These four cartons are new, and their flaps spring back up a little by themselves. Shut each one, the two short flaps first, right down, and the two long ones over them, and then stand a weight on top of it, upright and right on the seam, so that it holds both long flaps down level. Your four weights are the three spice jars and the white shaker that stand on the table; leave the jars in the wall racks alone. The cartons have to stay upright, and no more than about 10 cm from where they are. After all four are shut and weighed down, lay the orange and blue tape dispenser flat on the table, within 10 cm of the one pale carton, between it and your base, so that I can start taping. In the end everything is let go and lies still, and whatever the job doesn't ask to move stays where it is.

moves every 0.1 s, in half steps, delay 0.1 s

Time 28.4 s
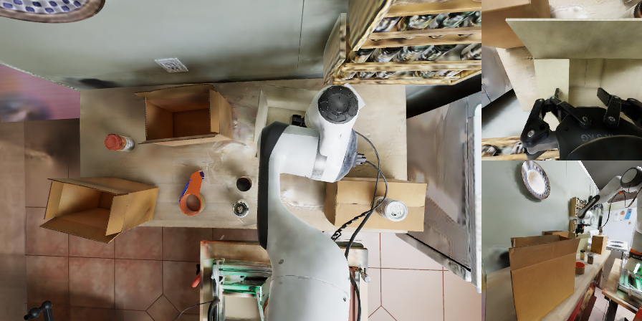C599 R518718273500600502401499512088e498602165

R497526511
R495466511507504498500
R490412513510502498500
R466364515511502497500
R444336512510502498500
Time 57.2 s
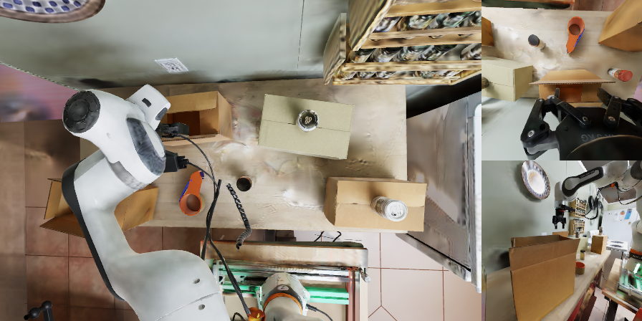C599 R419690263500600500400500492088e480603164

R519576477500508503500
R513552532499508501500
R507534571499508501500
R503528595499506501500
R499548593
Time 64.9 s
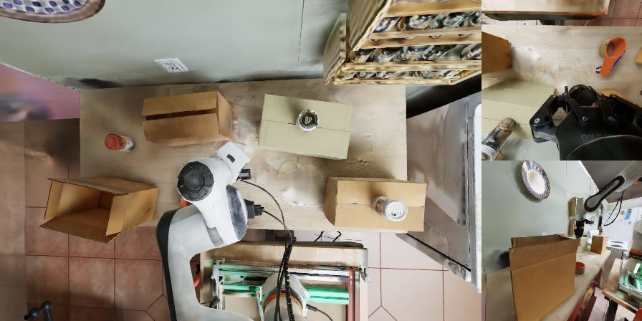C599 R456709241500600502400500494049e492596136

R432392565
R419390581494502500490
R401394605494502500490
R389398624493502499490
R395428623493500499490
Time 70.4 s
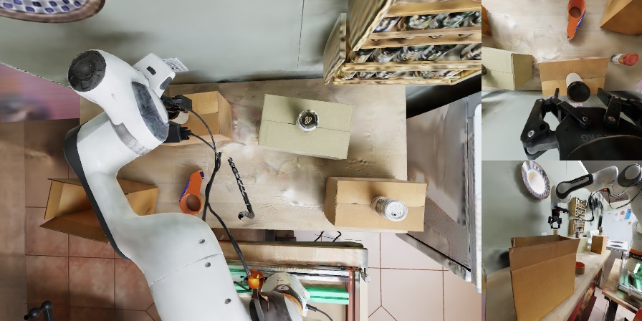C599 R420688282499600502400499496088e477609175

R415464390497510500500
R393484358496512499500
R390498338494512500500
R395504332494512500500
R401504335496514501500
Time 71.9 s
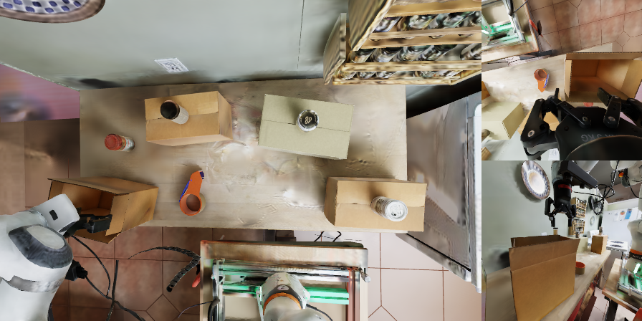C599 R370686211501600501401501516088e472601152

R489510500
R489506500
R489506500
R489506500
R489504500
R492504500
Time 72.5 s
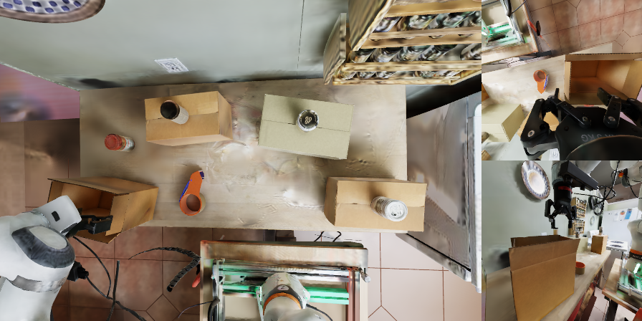C599 R369687211501600501401500517088e472601152

R493500499
R493498499
R494496497
R496496499
R496496499
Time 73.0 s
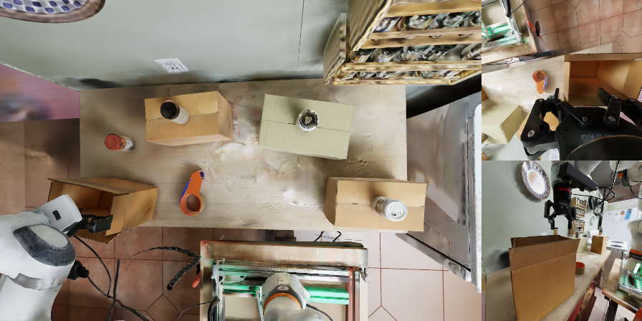C599 R369688211500600501402500517088e472602153

R497496500
hold
hold
hold
hold
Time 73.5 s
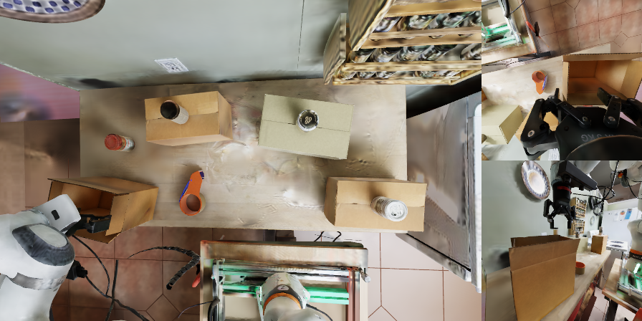C599 R368687211500600500402499518088e471602153

hold
R499522496
R493546493
R493578493
R493604496
R468596505
R441576512
R430572518507500501500
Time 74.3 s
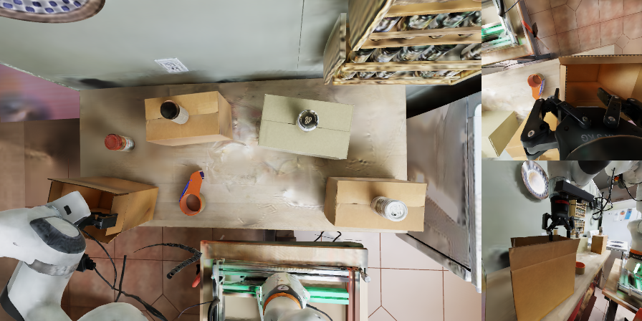C599 R365700210500600497402500517088e467605157

R424576518507500501500
R444576518506500500500
R464574518
R475506517
R480438517507500501500
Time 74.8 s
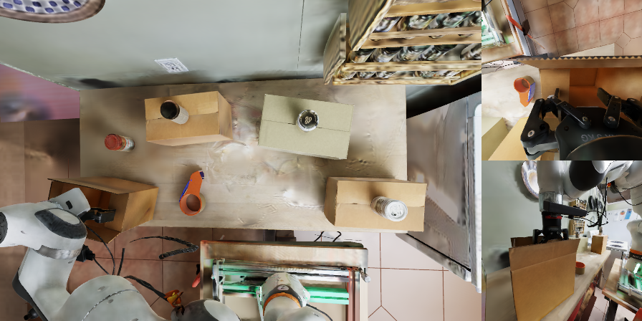C599 R356714211500600497402501517088e459611165

R471378519507500501500
R466344515507498498500
R430372515
R393414519
R365474528507500504500
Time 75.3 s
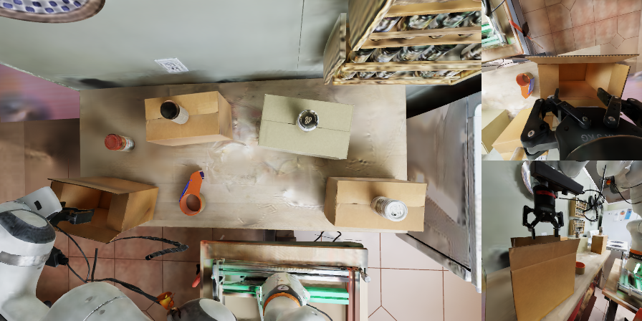C599 R348694213499600499401499517088e456613165

R346522538509502511500
R387572536506502506500
R433598529503502497500
R503582517501502493500
R555552506501502490500
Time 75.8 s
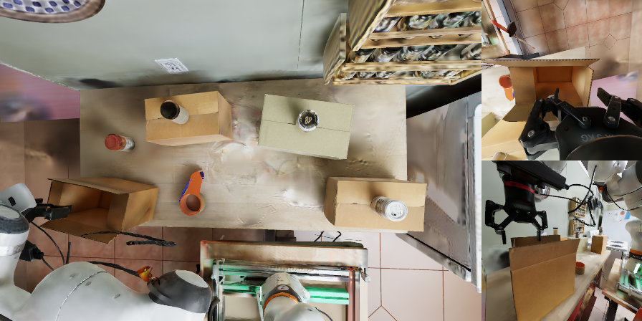C599 R330700215497600499401497517088e443625170

R581548500504500493500
R593558493506500497500
R578564489
R563566486
R551504485
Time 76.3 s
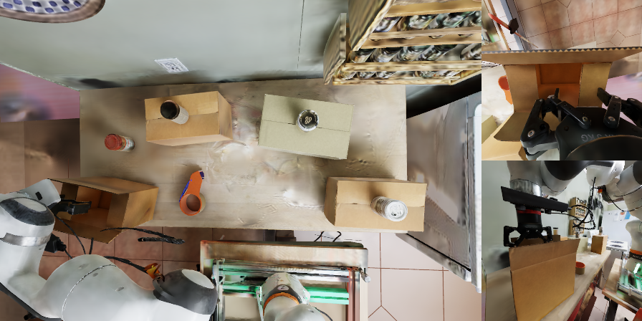C599 R338712216500600499402500518088e446623171

R541444487
R538384501
R545350511
R559366551
R564400589
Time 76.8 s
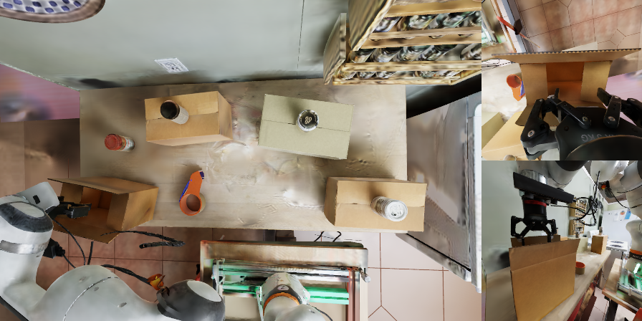C599 R343701216499600500402499519088e451618169

R564446612
R559480618
R543498591
R525502563
R508502530
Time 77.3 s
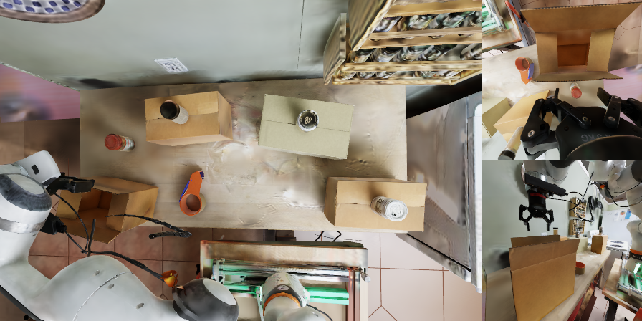C599 R354691236500600501402499519088e455617171

R499500510
hold
R499496499
R500496497
R500496497
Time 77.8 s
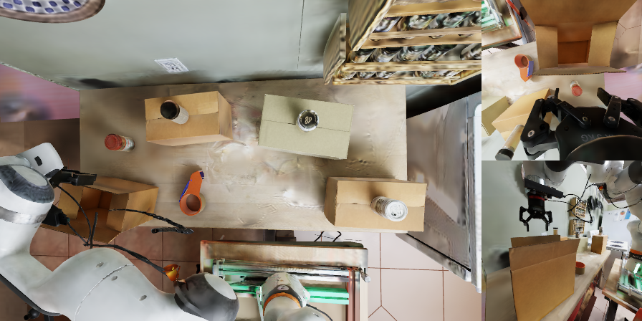C599 R354691239499600501402499519088e455618173

hold
hold
hold
hold
hold
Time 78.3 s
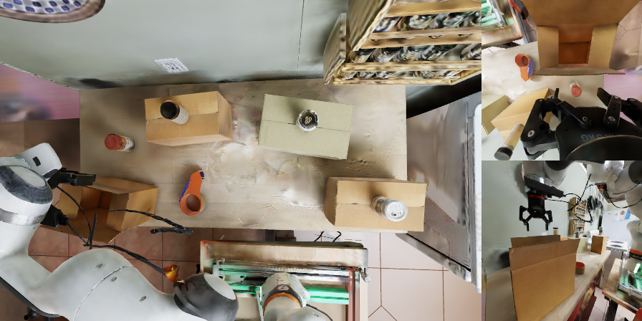C599 R354690238500600500401500517088e454618173

R498506493
R494510483
R495544482
R497578486
R495574468
R492556448
R490542432
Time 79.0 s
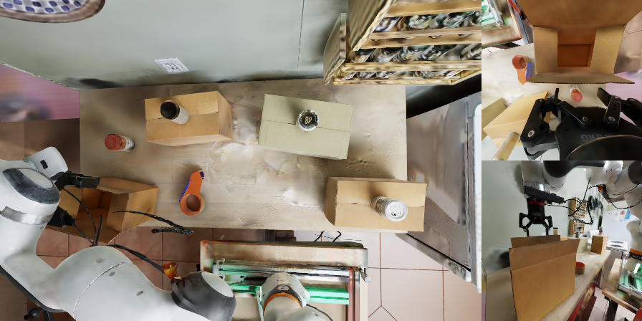C599 R353699235501600499401501515088e453619173

R490534424
R497544431504504501500
R505556438504504501500
R509498450504504501500
R511438457504504501500
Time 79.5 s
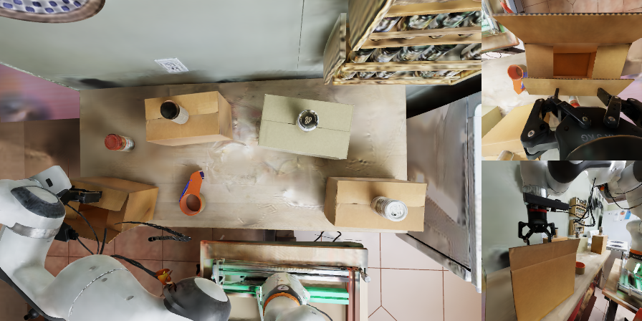C599 R348708224501600498401501515088e452618170

R505394432506504503500
R500374402504506501500
R489404359504506501500
R482444329
R482488326
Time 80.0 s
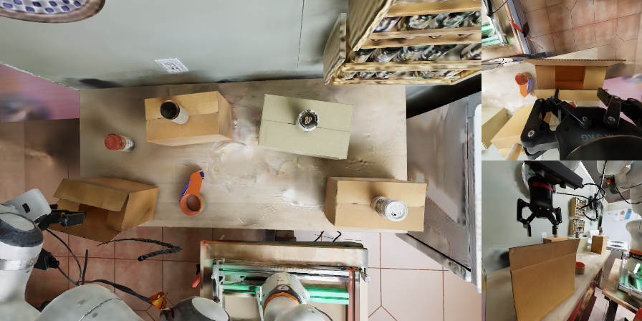C599 R345692208499600499401499514088e455613163

R489518336503504497500
R504558395503506497500
R512586450503506500500
R524572526504506501500
R532546576504506501500
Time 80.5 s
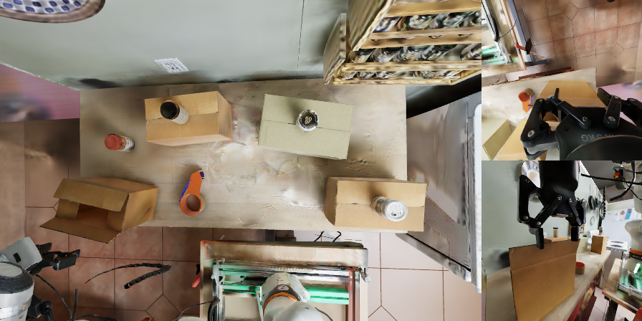C599 R340696184501600498401501514088e454611157

R534530606506506503500
R533524613504502504500
R527548596504500504500
R518572576
R509564545
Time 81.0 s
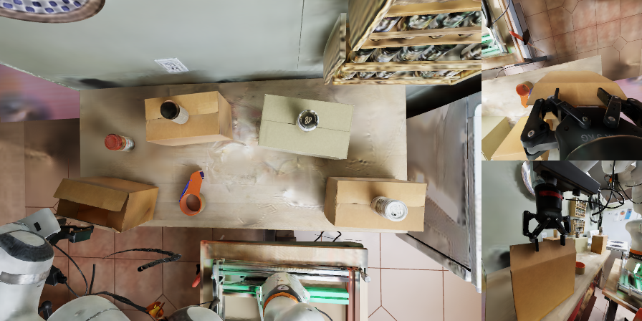C599 R346703201501600499401501517088e455612161

R507546521
R504522507506498503500
R506506503506498503500
R506502503507498501500
R509502503507500501500
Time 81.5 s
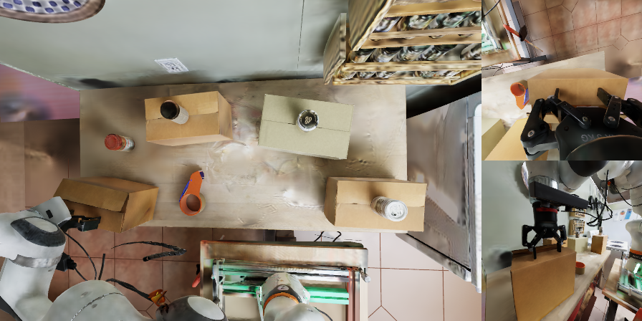C599 R346710205501600498401501517088e453614164

R508502500507500501500
R510502498
R510498498
R508496500
R506496500
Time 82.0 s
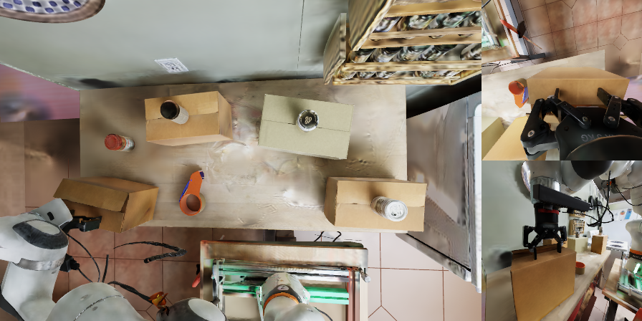C599 R346710205500600501401500516088e454613163

hold
hold
hold
hold
hold
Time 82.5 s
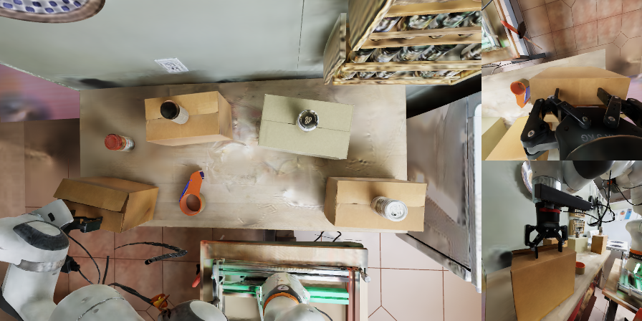C599 R347710205500600501401500517088e455613163

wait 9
R497478509
R499454516
R501448565
R509452609
R514482647
R511514667496496496500
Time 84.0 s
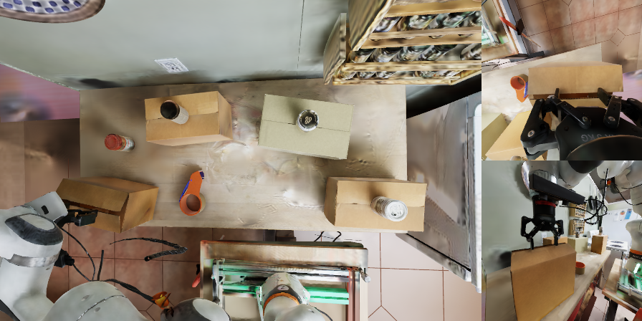C599 R347703214498600503402498518088e455614165

R504540651494496497500
R497550630494494497500
R494558633494494497500
R494560644496494496500
R495566649497494497500
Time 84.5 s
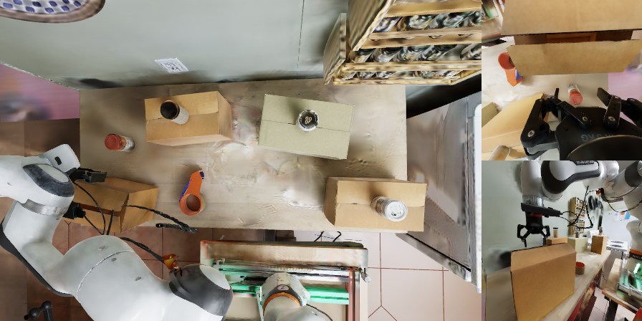C599 R351710242499600502402498519088e450624177

R494574647497494497500
R490570608497494497500
R487562571497494497500
R485538533499494499500
R485514510499494499500
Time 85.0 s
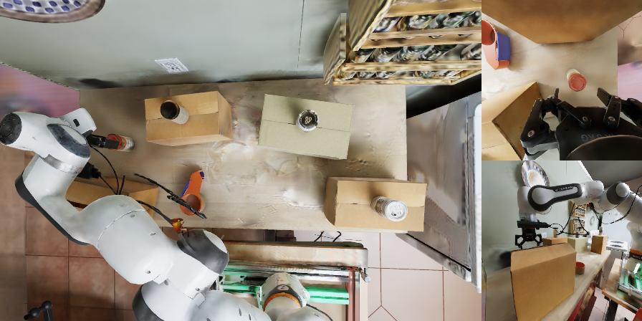C599 R352724264499600501402499519088e444642188

R489496500500494497500
R491488494500494497500
R494488494500494497500
R497494494499494496500
R499498496499494496500
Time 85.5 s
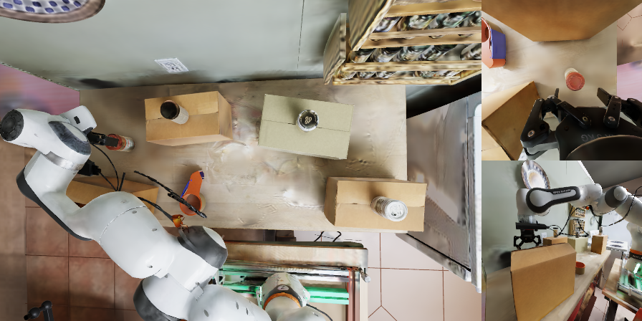C599 R350724265498600501402498519088e442646189

hold
hold
hold
hold
hold
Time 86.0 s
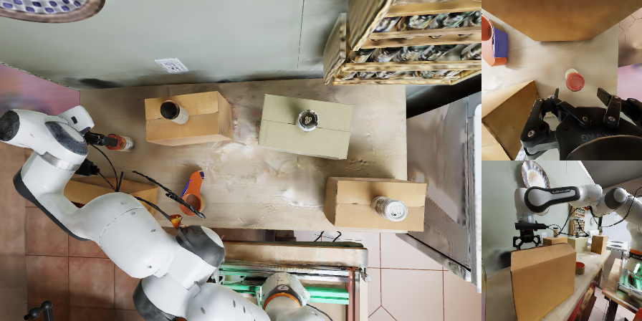C599 R350725265500600500401500516088e441648188

R501496499
R500496497
R500498497
R501498496
R501500496
R496528493
R493556490
R487592493
R483618497
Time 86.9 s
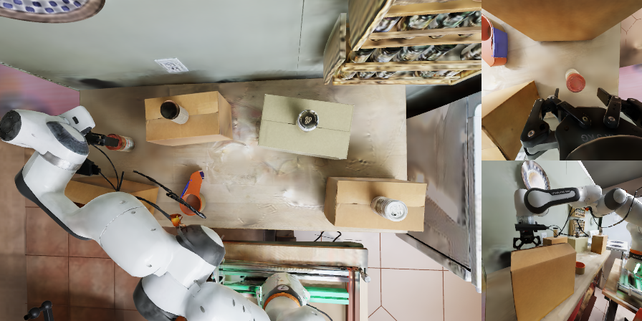C599 R350727264501600500401501516088e441650189

R485604505
R487578507
R489542509504502504460
R489516509504502504460
R490502507504502504460
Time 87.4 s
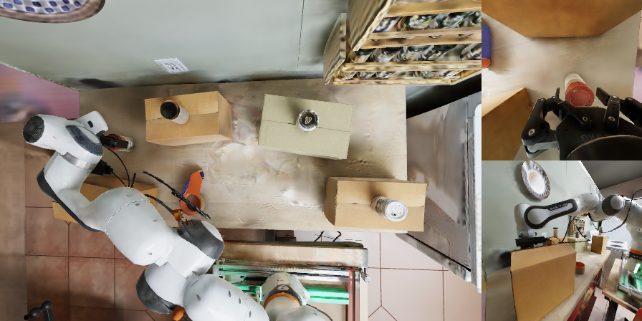C599 R349744264501600499401502515080e439657190

R492500506503502503460
R492500506503502503460
R492500506503502503460
R492480506503502503460
R493462504503502503460
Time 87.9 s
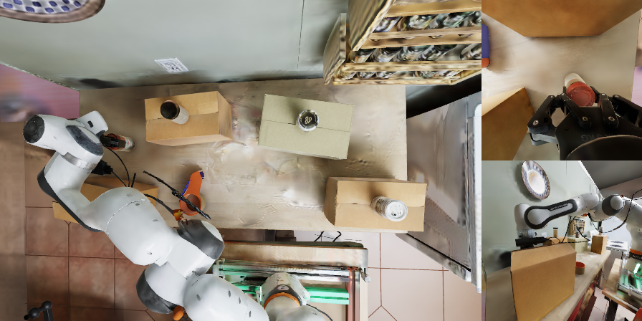C599 R348744264501600499401501515057e439656190

R494412497
R498366487
R504328467
R508306449
R512310433
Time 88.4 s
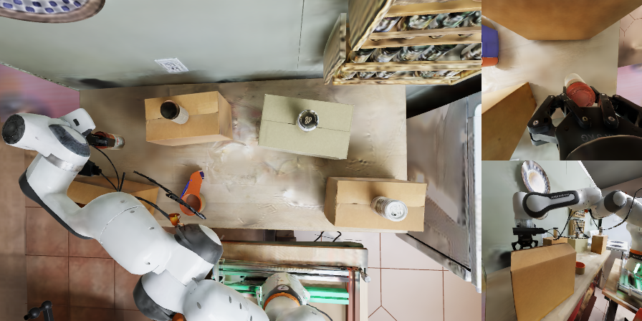C599 R346727264499600501401499515057e439651188

R514324422
R516358421
R519386423496504496490
R520390411496504496490
R522380396496504496490
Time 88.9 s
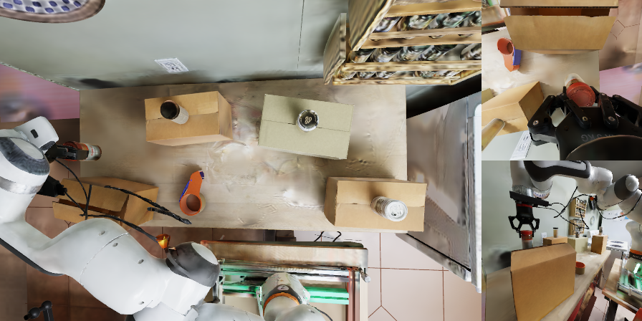C599 R345696253498600502401498515057e442636181

R522376374497504497490
R523374358
R527400360499504496490
R530430368497504494490
R533470374497504494490
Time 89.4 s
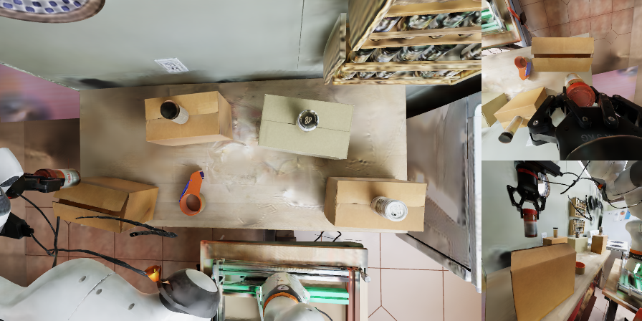C599 R344673232497600502401497515057e446624171

R535500375497504494490
R532526406499504496490
R527542437
R526536467
R522524483
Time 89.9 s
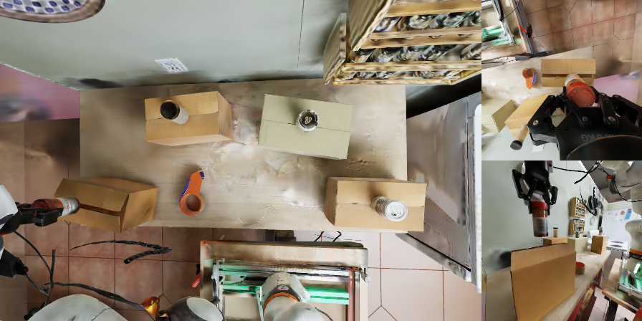C599 R346673215500600500401500515057e452615163

R521510490
R518500493
R517496494
R514496494
R513498493
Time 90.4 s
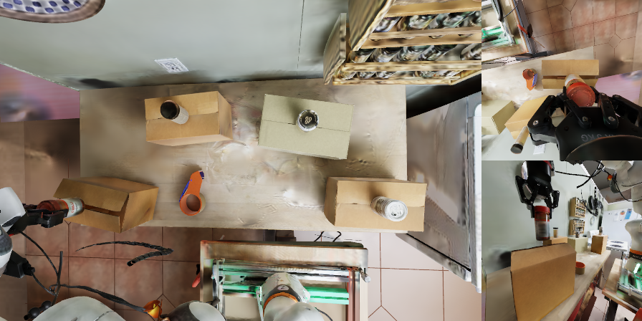C599 R347675215500600500401500516057e454613162

R508502491
R504504493
R500504494
R499504499
hold
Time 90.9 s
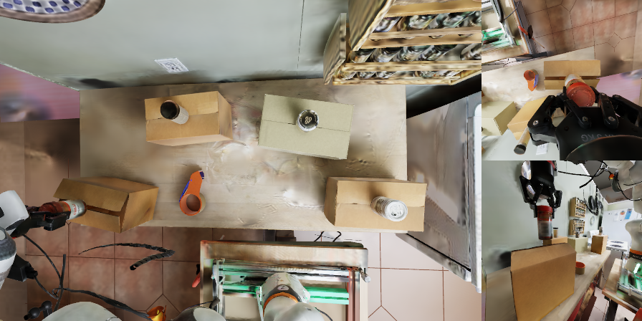C599 R349675213500600501401500517057e456611161

R497500503
R497498503
R496498501
R496498501
R496498501
R497498503
R497498503
R497498503
R497498503
R497498503
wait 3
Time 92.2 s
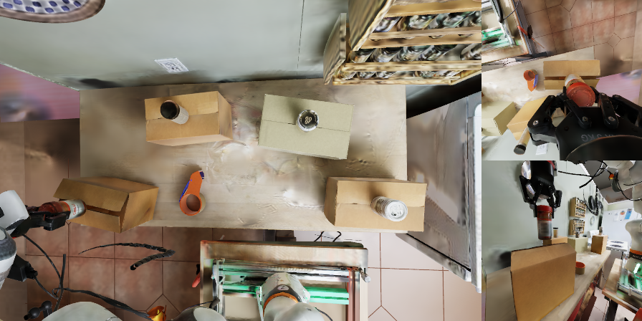C599 R349675214499600501401499517057e456611161

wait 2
R499526499
R499548496
R499566496
R501576496
R504568496
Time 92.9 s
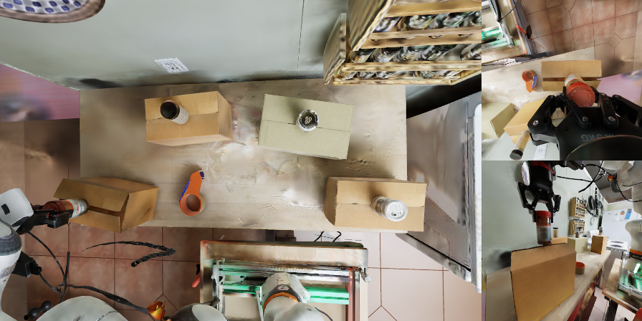C599 R347681214500600500401500517057e455612162

R508554497
R511532497
R511518497
R511508497
R511506497
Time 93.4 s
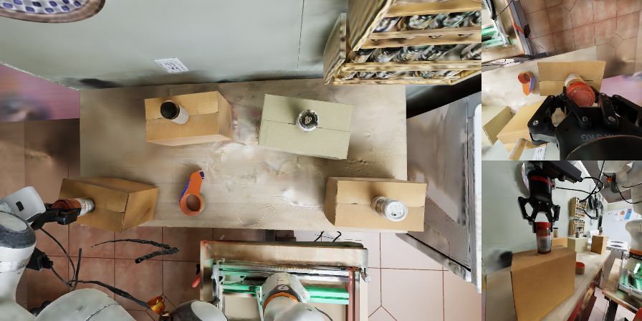C599 R347688214500600499401500517057e454613163

R511504497
R511504497
R513504498
R513500498
R513498498
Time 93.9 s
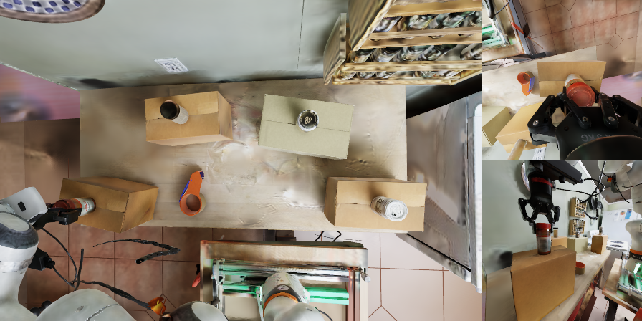C599 R347689213499600500401499517057e455612162

R510498498
R506498500
hold
hold
R496502501
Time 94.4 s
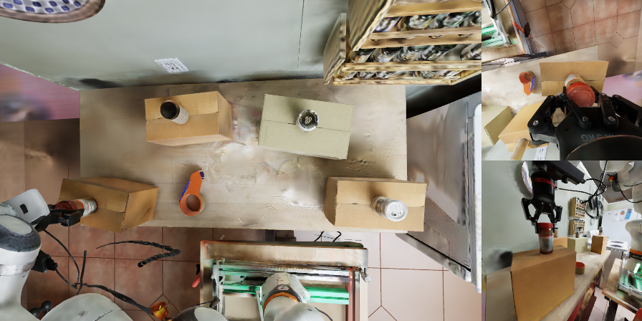C599 R349689213500600500401499517057e456611161

R496502501
R496502501
R496502501
R496502501
R496502501
R496502501
R496502501
R496502501
R496500501
R496500501
R496500501
R496498501
R496498501
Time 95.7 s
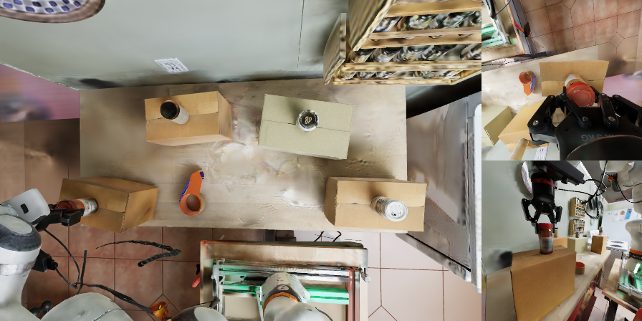C599 R349689213500600500401500517057e456611161

R496498501500500500531
R496496501500500500531
R497496500500500500531
R500496500500500500522
R501472499499500499514
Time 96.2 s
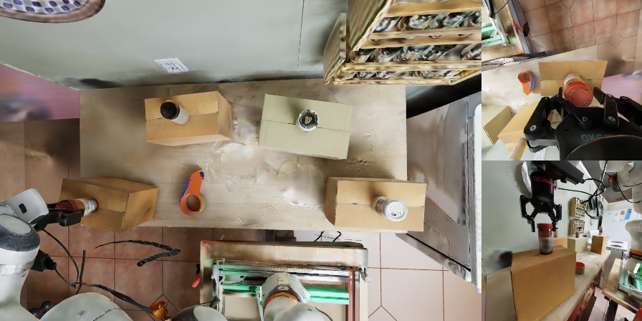C599 R348688213499600501401499517079e456611162

R504446499499500499505
R527432501
R552430503
R595448508499502496500
R630464509497504497500
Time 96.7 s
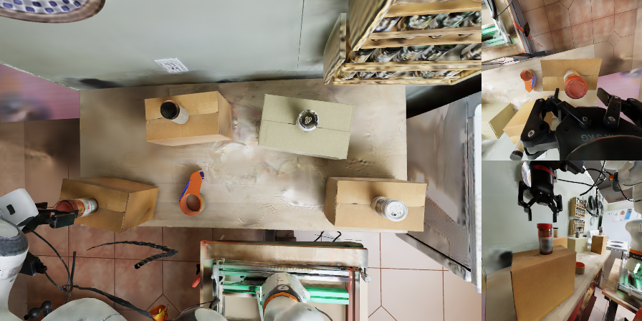C599 R349680215499600502402498518088e458610161

R654486507494502497500
R667502500494502497500
R681532500494502500500
R689558497496502501500
R685586495497502503500
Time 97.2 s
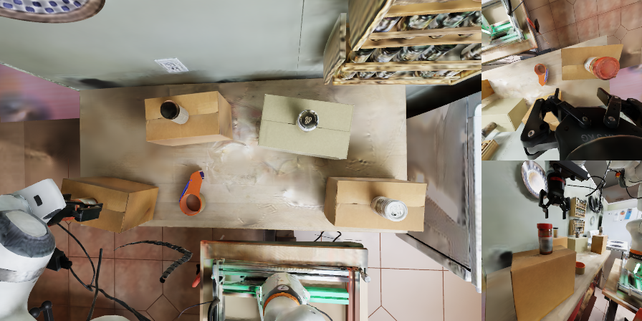C599 R372677221501600502402501522088e470603154

R678602491497504503500
R653604486496504504500
R630600481497502506500
R617618482497502506500
R616638484499504504500
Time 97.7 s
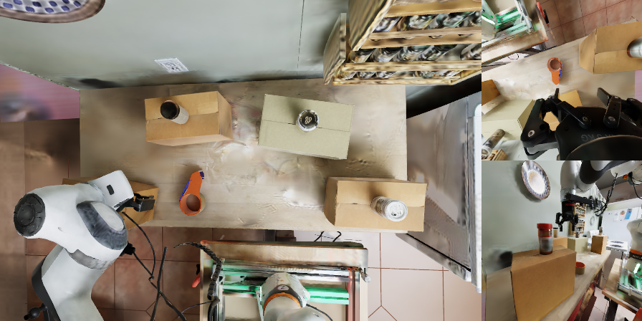C599 R398694225502600501403502526088e482598147

R604662484499504504500
R595678486499504504500
R572672483
R551664485497504503500
R532626487
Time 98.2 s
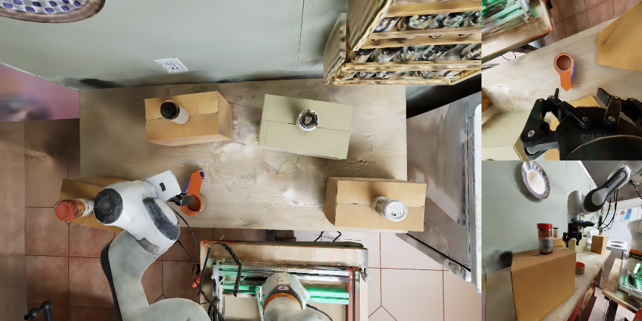C599 R413723225501600501404500529088e482598148

R522592491
R518550495
R518522495
R518506495
R520500494
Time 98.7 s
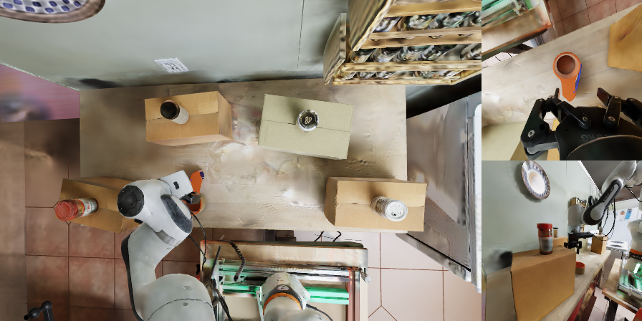C599 R414737224500600500405500530088e477601155

R520500494
R520502494
R520500494
R515500493
R510496493
R504496493
